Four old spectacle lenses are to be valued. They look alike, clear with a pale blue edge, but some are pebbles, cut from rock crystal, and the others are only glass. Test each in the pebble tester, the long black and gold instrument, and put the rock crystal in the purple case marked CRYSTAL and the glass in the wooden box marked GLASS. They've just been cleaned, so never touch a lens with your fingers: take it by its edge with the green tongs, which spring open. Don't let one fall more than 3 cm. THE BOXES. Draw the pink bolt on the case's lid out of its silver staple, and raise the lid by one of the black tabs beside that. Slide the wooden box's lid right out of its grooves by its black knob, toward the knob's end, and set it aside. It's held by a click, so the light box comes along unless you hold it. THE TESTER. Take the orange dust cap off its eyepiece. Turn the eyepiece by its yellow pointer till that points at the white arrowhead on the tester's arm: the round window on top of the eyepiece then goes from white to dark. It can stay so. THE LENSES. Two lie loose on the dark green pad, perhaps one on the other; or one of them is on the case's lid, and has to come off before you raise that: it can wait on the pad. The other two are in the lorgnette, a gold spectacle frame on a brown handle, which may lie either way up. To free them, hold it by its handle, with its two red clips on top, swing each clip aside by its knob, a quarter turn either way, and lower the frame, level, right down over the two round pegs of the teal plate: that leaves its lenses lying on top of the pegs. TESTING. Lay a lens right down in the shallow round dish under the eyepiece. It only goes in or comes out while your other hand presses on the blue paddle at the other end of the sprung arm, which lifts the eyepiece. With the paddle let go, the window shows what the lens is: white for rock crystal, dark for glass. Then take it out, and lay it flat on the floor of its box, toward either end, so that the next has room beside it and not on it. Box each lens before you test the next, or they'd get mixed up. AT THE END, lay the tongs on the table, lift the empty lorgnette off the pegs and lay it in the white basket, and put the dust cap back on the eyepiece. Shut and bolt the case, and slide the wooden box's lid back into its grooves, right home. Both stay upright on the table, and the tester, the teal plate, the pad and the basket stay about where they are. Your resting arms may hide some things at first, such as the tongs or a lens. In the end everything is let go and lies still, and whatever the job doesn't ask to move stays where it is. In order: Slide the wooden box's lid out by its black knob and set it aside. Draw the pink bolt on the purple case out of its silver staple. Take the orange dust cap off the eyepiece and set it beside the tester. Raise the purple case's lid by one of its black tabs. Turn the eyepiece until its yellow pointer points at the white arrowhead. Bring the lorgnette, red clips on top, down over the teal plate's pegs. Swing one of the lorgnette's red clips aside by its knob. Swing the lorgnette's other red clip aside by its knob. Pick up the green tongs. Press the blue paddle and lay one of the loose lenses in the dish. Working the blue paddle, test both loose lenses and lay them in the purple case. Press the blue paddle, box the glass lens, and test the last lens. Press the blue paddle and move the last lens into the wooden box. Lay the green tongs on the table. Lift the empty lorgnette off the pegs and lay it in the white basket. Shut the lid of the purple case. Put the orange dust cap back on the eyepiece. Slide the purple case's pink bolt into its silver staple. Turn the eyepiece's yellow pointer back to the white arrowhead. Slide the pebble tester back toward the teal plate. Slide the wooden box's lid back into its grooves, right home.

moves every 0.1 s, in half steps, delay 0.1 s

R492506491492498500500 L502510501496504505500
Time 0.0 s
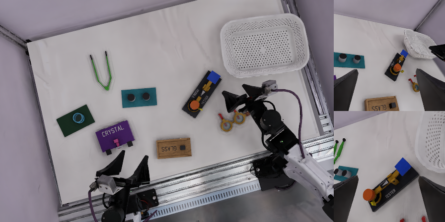C586 R562780293453523586584543534086 L476753233514499599587452487087

R484512483484494499500 L506520502493510510500
R474520469469490499492 L512538502485520521500
R462520461461486498492 L518552501481528528500
R454526451453484498489 L527562500479536533500
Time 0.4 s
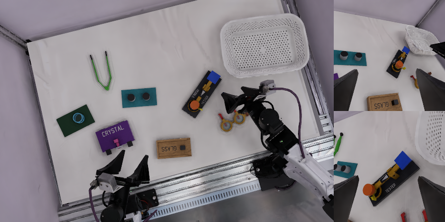C586 R560783291452532582584545531079 L476757234518506598589456487087

R453538442449482497494 L535564496481542536500
R453548435445482494491 L535564494484546537500
R452550431444482491494 L536566492487546536500
R451546428445482487491 L536568492491550535500
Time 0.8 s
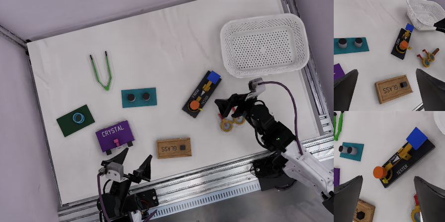C586 R553788283447552567582550527069 L479767235533520592591467474087

R449544426445484487494 L534572492492550533500
R450544424446484484491 L536576492494552532500
R453546423447486482494 L536576492495554530500
R453546423448486478491 L538574491498558529500
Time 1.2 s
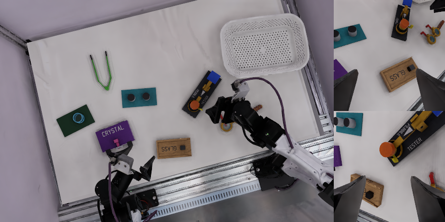C586 R545794274446568549584550523061 L482777235546531584589476460087

R453546421449488476494 L538570491501558525500
R453544421452490473490 L538570491503560524500
R456544419452492471493 L539570489506560521500
R474530442465496477495 L531544488509546513500
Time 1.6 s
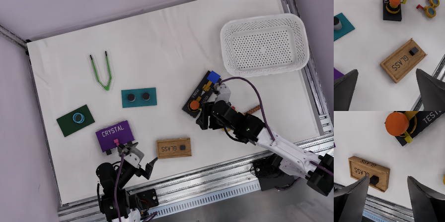C586 R536802264453583528588544518050 L486789235560541569579484441087

R478530443466496475491 L531542488511546512500
R477530439465498471492 L533542487512550510500
R465534431463498464494 L537552488512558508500
R461542421460496459500 L540562487508560507500
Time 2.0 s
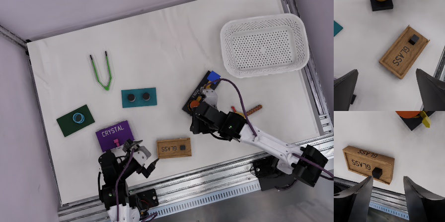C586 R528808255464593511593534515041 L489798235570546554564491424087

R470544420462498453500 L538562486511562504500
R482536430464502453500 L538550484515558500500
R498524445472504460500 L531526487518548497500
R508516452478506464500 L530516490518544495500
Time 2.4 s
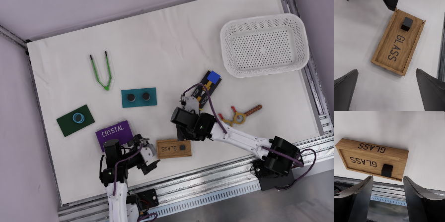C586 R519815246481598496597519513041 L492811234579551534544491411087

R513510458481506467500 L530510492519542493500
R507508462482506469500 L528506496516540490500
R512508468485504474500 L523494501516530490500
R518508470486502477500 L520486502516526488500
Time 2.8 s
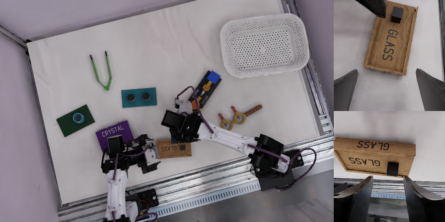C586 R517816243490599492599511511041 L494816233583551523530494405087

R522502475487502479500 L520484502514524488500
R515500477489502482500 L523486501510524486500
R513500479491502483500 L523488501509522486500
R515502479493502483500 L521482498507516485500
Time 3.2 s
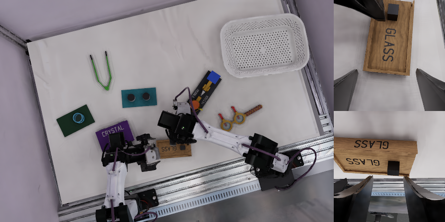C586 R517817241495599489599506510041 L495819234585550516520498402087

R518502481492502485500 L519480500507516485500
R519500485493502488500 L519482500507516485500
R519498487493502489500 L518480501504514487500
R518498489495502490500 L519476500502510486500
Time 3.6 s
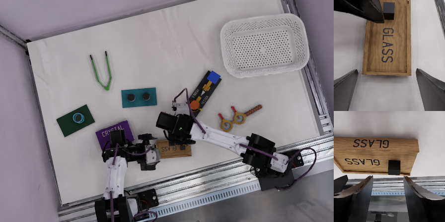C586 R517817240497599488599504510041 L495821234586549512513500401087

R516498488495502490500 L517472499502506486500
R516498490494500492500 L515470498502502488500
R511500493495500494500 L515472498500502487500
R506500494 L515472498500502487500
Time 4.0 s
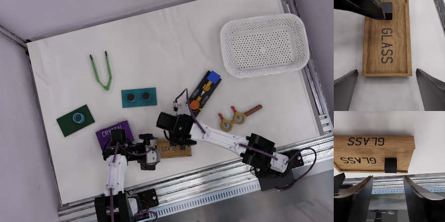C586 R519817239500599486600501509041 L496821234587549510511501401087

L513474498500502487500
L511478499500500492500
L507488498
L502494499
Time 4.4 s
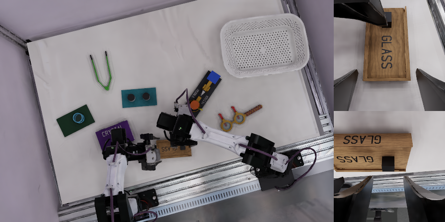C586 R519817239501599485600500509041 L497818234589544509510501400087

hold
hold
hold
hold
hold
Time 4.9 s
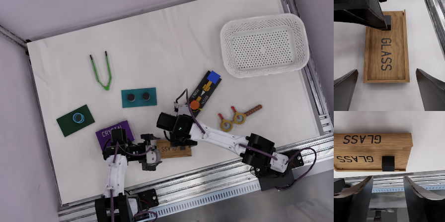C586 R519817238501599485600500509041 L498817234590544509510501400087

hold
hold
R498512499 L499514502
R498522499 L499522502500500500500
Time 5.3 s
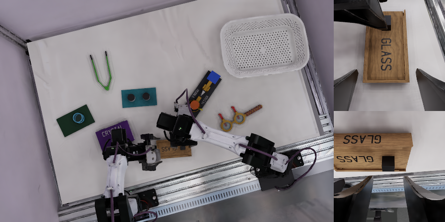C586 R519817238501599485600500509041 L498817234589544510510501401087

R499528498 L499530502
R503530497 L501532498
R507532496497500497500 L502534494
R507530496 L502534492
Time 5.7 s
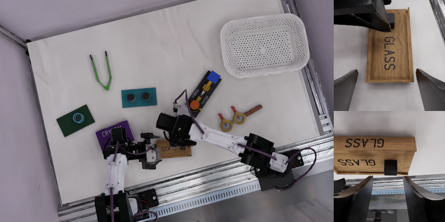C586 R518819238500599485600501509041 L498819235589544510510502401087

R507530496 L504534493
R509530497 L504536493
R507524496 L502530492
R507518498 L503524490
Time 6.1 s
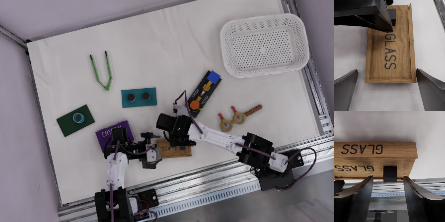C586 R519822238501599484600501509041 L498822235589544511511502401087

R507514498 L503518490
R507510498 L504518489
R509510497 L504516489
R509510497 L504518489
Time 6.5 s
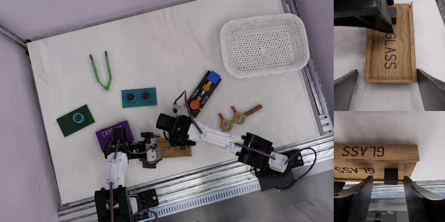C586 R518823238500599484600501509041 L498822235589544511511503401087

R509510497 L504514489
R504504499 L502508492
L501502496
hold
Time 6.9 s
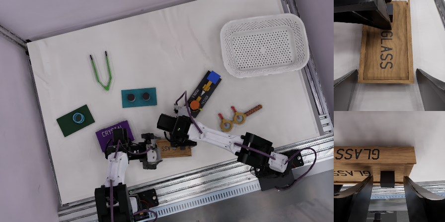C586 R520824238502599484600500509041 L498824234589544510511501401087

hold
R499498502499500502469
R500498500499500502469
R500498500499500502478
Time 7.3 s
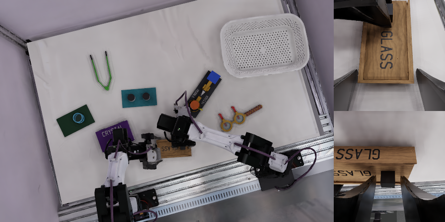C586 R519824237501599483600500509026 L498824234589544510510501401087

R501500498500500500490
R500498500500500500490
R500498500500500500490
L500500500498502499481
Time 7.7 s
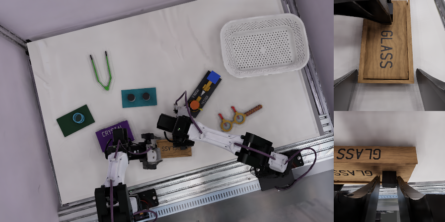C586 R519824237501599483600500509019 L498824234589544510510501401087

L500500500498502499481
L500500500498502499487
L500500500498500499493
L500500500498500499493
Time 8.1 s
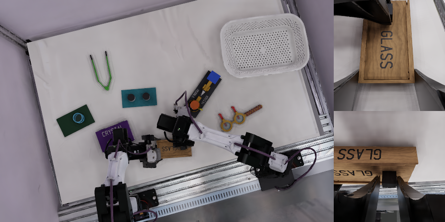C586 R519824237501599483600500509019 L498824234590543509510501400076

L500500500498500499493
L499500502
hold
R510498503
R517498507
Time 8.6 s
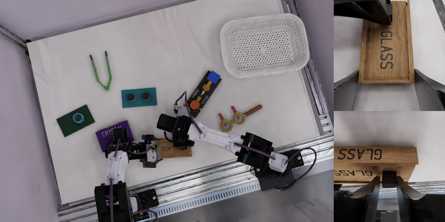C586 R519824237501599483600500509019 L498824234590543509509500400076

R536500507
R554500508
R581500510
R605502513500498494490 L495504503
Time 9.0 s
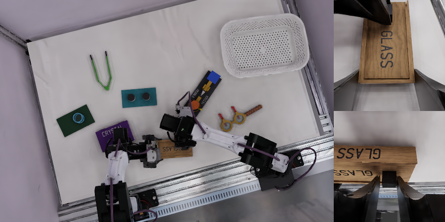C586 R521824237496598483600506508020 L500823234591540508508501400076

R601502512501496490490 L491508501500498506490
R621504516499496483490 L485512502501498511490
R612500517502496488490 L484514504500498513490
R590498515502496492490 L487512502501498511490
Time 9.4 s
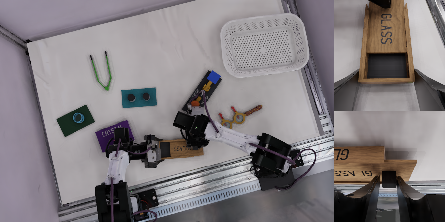C586 R533825238497598481600504508020 L500823234592539508509499400076

R591498517504496493490 L489510503501498509490
R586498518505496497490 L491506503504500507490
R574496516505496497490 L493504504505500506490
R576496517505496497490 L493504504505500506490
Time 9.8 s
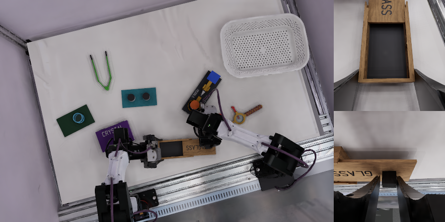C586 R546825239499598481600502507020 L499824233591541508509499400076

R562496517504494499490 L497500503
R560496514504496499490
R544496513504496499490 L503496503
R535494515506496502490 L504498501
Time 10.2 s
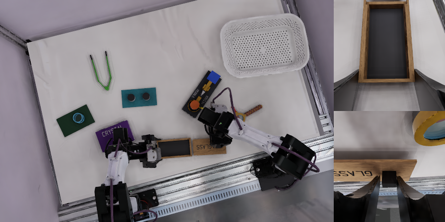C586 R556825239501598481600500508020 L498825234589544508509500400076

R529494515506496502490 L504498499
R529494513 L504498499
R519494514 L504498499
R511494512 L504498499
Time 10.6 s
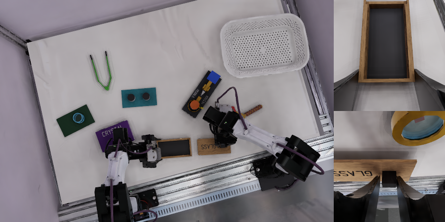C586 R560825240501598481600500509020 L498825234589544509510500400076

R507496511 L504498499
R507496511 L504498499
R505500512 L504498499501500496514
R505506512 L504498499499500496511
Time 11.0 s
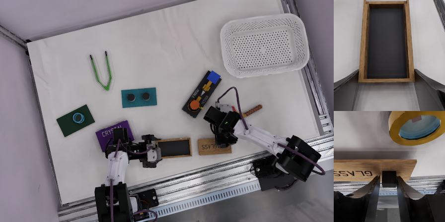C586 R560825240502598481600500509020 L498825234589544509510500400076

R503512511 L504498499499500496510
R501516509 L506494495
R501518509 L506494494495500496500
R501516509 L506494495495500496500
